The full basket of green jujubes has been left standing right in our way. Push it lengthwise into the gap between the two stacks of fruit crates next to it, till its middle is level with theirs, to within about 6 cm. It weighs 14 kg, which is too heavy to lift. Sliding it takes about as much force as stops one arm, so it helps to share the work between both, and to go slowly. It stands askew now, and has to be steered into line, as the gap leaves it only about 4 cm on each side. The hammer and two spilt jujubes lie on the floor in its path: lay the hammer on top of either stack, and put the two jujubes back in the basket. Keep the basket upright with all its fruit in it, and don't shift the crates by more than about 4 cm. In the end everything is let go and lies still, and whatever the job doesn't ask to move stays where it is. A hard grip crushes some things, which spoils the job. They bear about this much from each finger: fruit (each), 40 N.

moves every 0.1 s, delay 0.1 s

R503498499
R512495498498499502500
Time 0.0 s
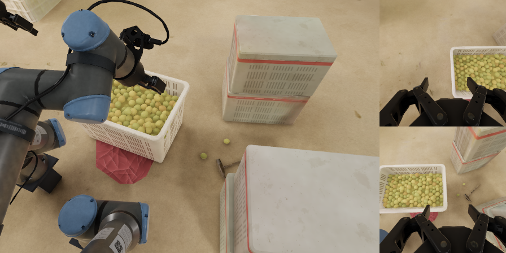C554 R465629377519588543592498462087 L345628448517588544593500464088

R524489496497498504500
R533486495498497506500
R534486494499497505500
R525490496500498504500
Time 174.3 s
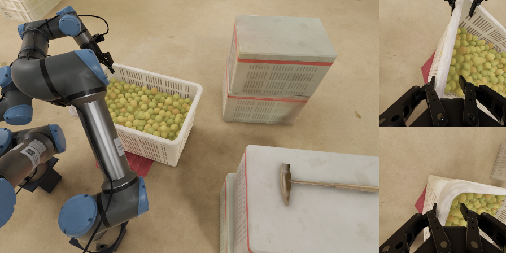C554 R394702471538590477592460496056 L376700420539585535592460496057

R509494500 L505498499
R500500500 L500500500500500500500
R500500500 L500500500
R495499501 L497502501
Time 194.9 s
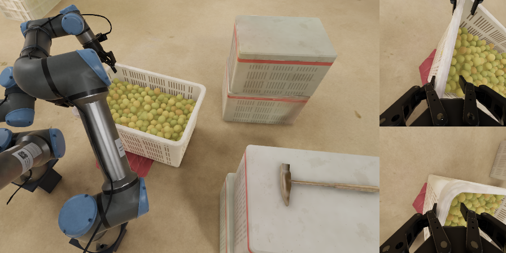C554 R397701471538589476592460496056 L380700420538585536592461497057

R509497499 L504498500
R509497499 L504498500
R509498499 L504499499
R509498499 L504499499
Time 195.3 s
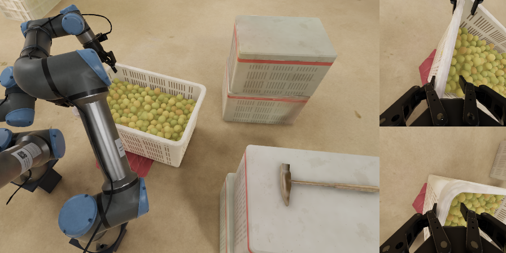C554 R398701471538589476592460496056 L380700420538585536592461497057

R509498499 L504499499
R509498499 L504499499
R510498499 L504499499
R510498499 L504499499
R510498499 L504499499
R510498499 L505499499
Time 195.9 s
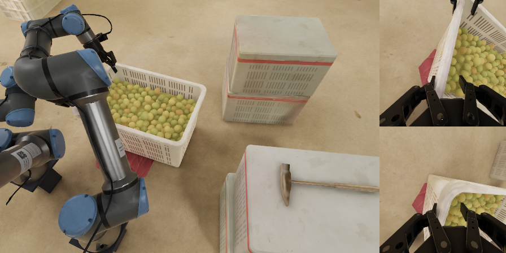C554 R398701471538589476592460496057 L380700420538585536592461497057

R510498499 L505499499
R510498499 L505499499
R510498499 L504499499
R510498499 L504499499
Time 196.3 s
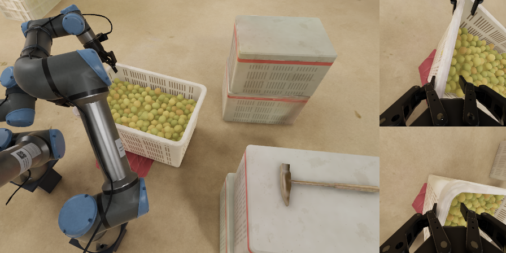C554 R398701471538589476592460496057 L380700420538585536592461497057

R510498499 L504499499
R510498499 L505499499
R510498499 L504499499
R510498499 L505499499
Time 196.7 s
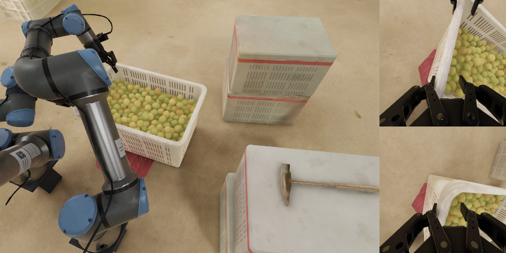C554 R398701471538589476592460496057 L381700420538585536592461497057

R510498499 L504499499
R510498499 L504499499
R509498499 L504499499
R510498499 L504499499
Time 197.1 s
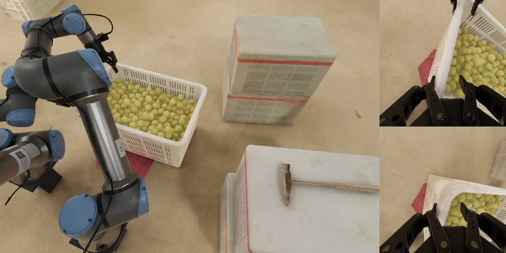C554 R399701471538589476592460496057 L381700420538585536592461497057

R510498499 L504499499
R510498499 L504499499
R510498499 L504499499
R510497499 L504498499
